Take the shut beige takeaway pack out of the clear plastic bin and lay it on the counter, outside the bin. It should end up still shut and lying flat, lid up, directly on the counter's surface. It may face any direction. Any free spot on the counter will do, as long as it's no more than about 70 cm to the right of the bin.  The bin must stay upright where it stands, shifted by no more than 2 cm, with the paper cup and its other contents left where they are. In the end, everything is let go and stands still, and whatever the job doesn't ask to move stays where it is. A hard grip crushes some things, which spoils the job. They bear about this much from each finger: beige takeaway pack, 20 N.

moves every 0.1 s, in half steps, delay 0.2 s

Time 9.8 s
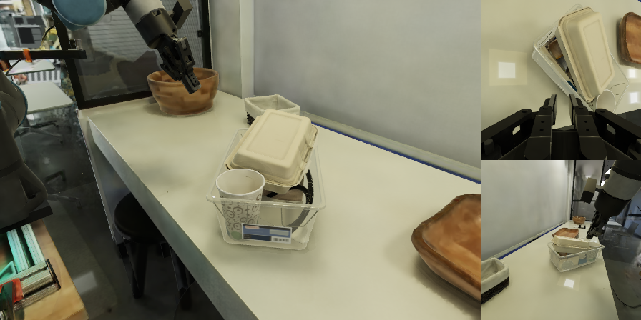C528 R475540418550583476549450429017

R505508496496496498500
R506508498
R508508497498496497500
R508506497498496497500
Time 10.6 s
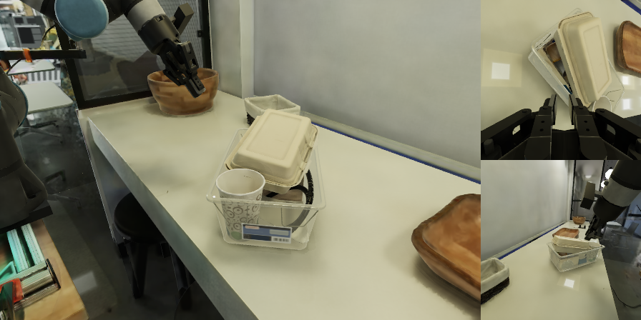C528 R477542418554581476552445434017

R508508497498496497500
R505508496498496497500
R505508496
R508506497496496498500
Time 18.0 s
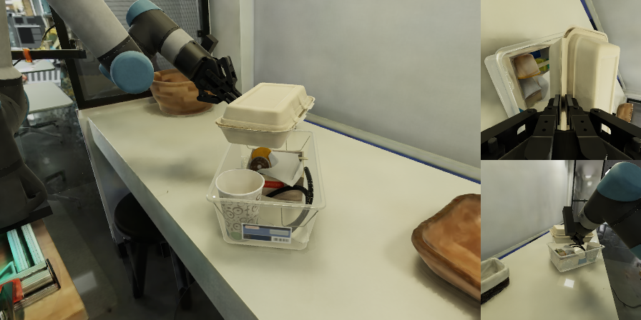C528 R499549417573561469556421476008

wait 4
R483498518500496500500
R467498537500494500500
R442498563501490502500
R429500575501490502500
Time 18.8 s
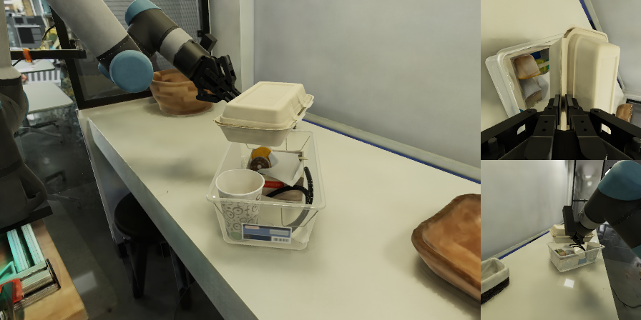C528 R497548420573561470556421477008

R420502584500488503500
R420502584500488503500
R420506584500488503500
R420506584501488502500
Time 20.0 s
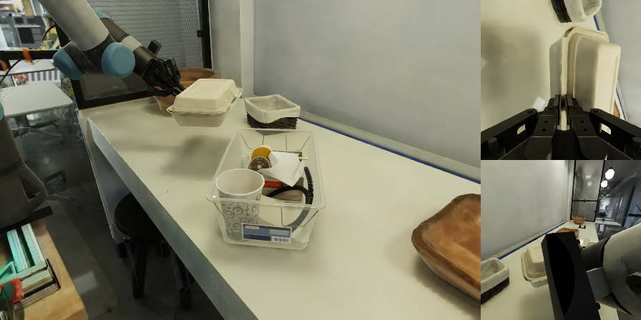C528 R458560463576563486562423488008

R482604519
R487596512
R495574506
R497560502
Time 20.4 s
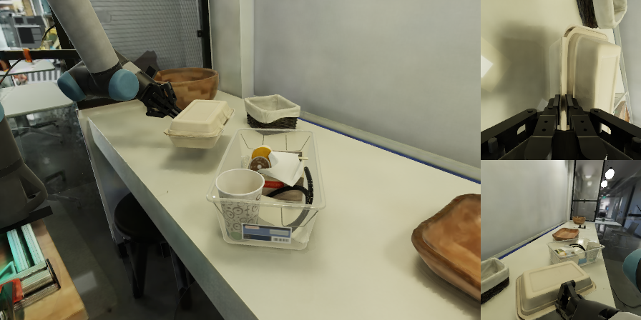C528 R453578468576563486562423488008

R500540500
R500532500
R500520500
R499516498
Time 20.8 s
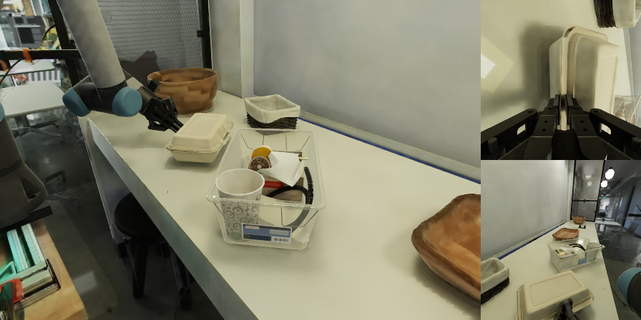C528 R453586469576563486562423488008

R499508498
R499506498
hold
hold
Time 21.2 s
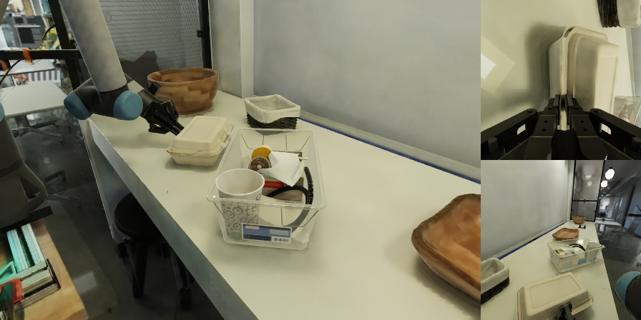C528 R453587469576563486562423488008

hold
R497502500498500501509
R497500500498500501509
R496498501500500500509
R494496502
R485492504
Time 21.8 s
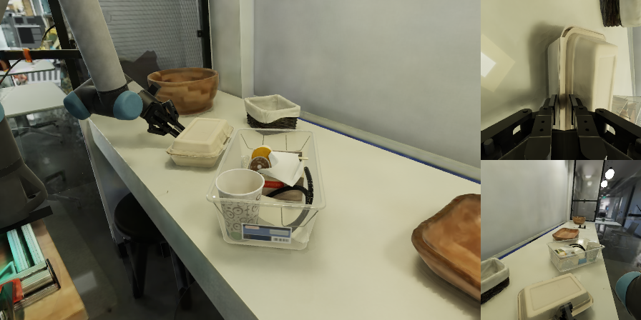C528 R453588469576564485563423488017

R476488505
R465476506500500500540
R455468506500500500540
R455458506500500500540
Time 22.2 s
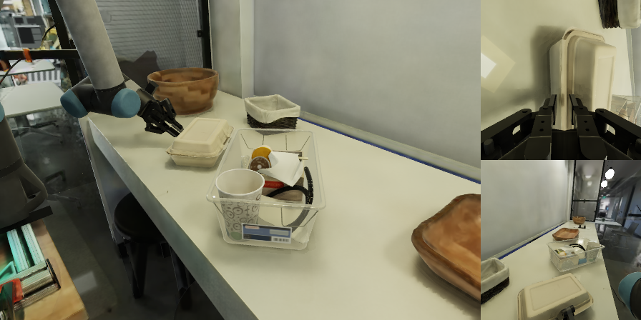C528 R449586470576563485562423488017

R458454507498500501540
R471460504498500501540
R480468503500500500532
R493484500502500499520
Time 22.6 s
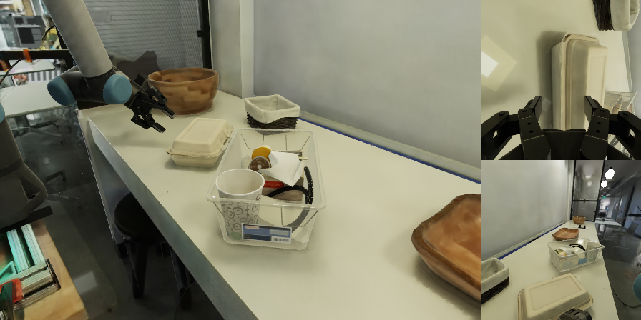C528 R441578471576564485563423489065

R497490500500500500508
R499498498
hold
hold
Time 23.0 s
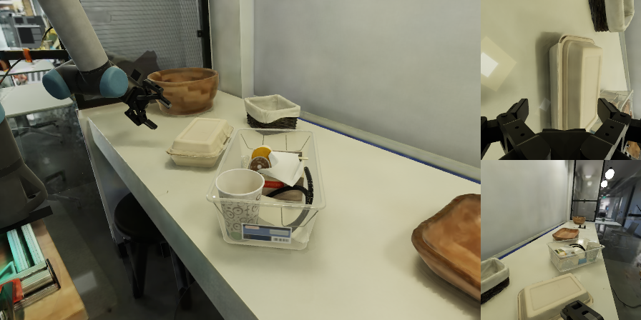C528 R440576471576564485562423488085

hold
hold
hold
hold
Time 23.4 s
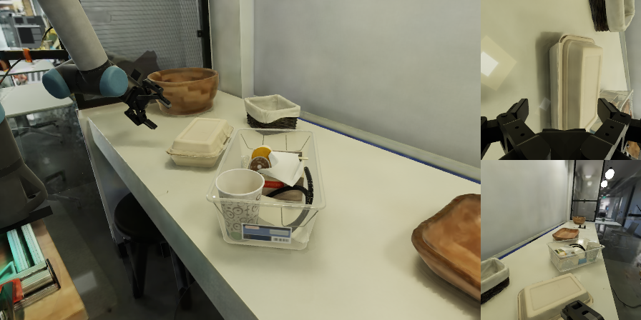C528 R440576471576564485562423488085

hold
hold
hold
hold
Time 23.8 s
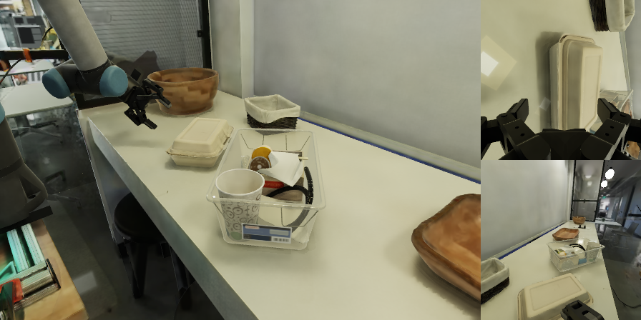C528 R440576471576564485563423489085

hold
hold
hold
hold
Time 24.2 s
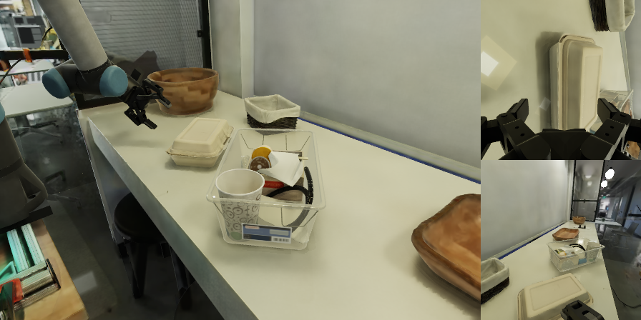C528 R440576471576564485563423489085

done
